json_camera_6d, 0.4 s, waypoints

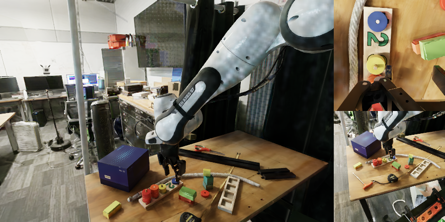R 24 270 711, 11 95 30, 69 14 -71, 55. Camera 551, -3 -97 -26
{"arm": {"position": [0.024, 0.270, 0.711], "rotation": [0.715, -0.284, 0.639, 0.691, 0.142, -0.709], "gripper": 0.055}}

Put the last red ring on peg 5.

{"arm": {"position": [0.146, 0.284, 0.723], "rotation": [0.643, -0.347, 0.682, 0.756, 0.144, -0.639], "gripper": 0.054}}
